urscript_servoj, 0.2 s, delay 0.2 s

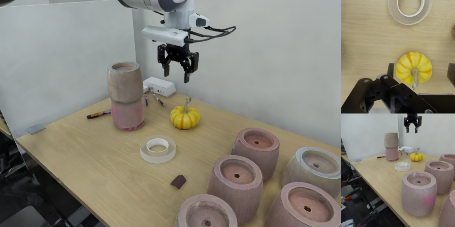R joints 4 17 -3 -92 4 112 -2, 657 33 264, 2 5 -100, -2 100 5, 77. Camera 76 -368 556, 69 50 -52, 59 -81 0
servoj([0.0725, 0.2983, -0.0456, -1.6065, 0.0717, 1.9464, -0.0328])
rq_move(34)

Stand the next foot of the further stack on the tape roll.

servoj([0.1645, 0.2852, -0.0160, -1.5840, 0.0066, 1.8883, 0.1348])
rq_move(35)
